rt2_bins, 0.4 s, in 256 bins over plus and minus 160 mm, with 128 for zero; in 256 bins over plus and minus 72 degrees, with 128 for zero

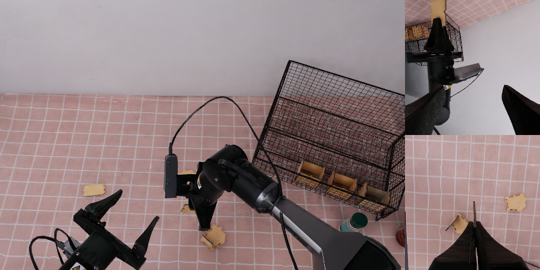R 257 21 155, -2 23 -97, 100 3 -2, 2. L 207 129 289, 81 -51 -28, 56 82 13, 76. Camera 18 8 939, 47 0 -88, 0 -100 1

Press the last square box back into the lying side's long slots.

0 124 120 108 113 120 185 255 129 129 127 128 128 128 59
